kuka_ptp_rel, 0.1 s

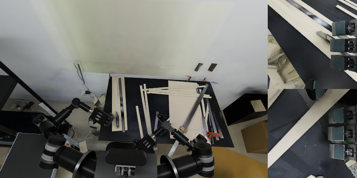R joints 124 -56 -137 -79 115 85 -119, 172 -113 1, 46 13 -88, 17 -98 -5, 33, tips -111 -65 131, -102 -103 130, -79 -123 130, -56 -141 122. L joints -112 -27 -58 87 -130 -82 -57, 359 258 86, 49 7 -87, 16 -99 2, 43, tips -110 65 132, -108 113 133, -85 132 132, -62 152 125. Camera -87 -24 1340, 54 1 -84, 5 -100 2

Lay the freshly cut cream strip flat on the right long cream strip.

R: PTP_REL {A1 0.00, A2 0.03, A3 0.01, A4 -0.06, A5 0.02, A6 0.03, A7 0.10}
R: GRIP(26.3)
R: SET_thumb({thumb_x 0.1, thumb_y -1.1, thumb_z -0.8})
R: SET_index({index_x 4.2, index_y 5.4, index_z -2.6})
R: SET_middle({middle_x 5.2, middle_y 7.2, middle_z -3.1})
R: SET_ring({ring_x 4.5, ring_y 6.6, ring_z -2.7})
L: GRIP(41.9)
